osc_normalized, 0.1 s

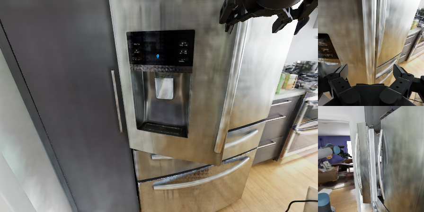R 275 198 523, 74 -45 -50, -52 -86 0, 85. Camera -24 508 522, 86 -26 -43, -30 -95 -3

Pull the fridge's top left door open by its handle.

done
